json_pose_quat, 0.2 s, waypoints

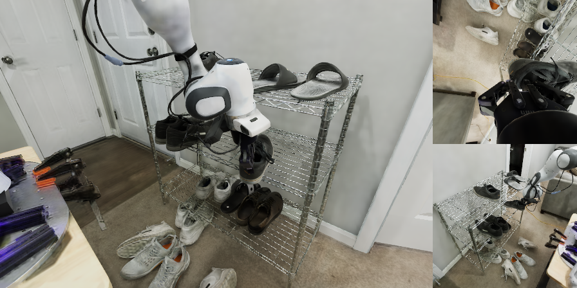R 604 -247 -83, 21 -8 -97, 86 49 15, 18. Camera 118 -570 316, 63 62 -47, 69 -72 -3
{"arm": {"position": [0.604, -0.247, -0.083], "rotation": [0.112, 0.507, 0.855, 0.019], "gripper": 0.018}}

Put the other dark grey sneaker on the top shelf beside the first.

{"arm": {"position": [0.606, -0.246, -0.079], "rotation": [0.116, 0.506, 0.854, 0.017], "gripper": 0.000}}
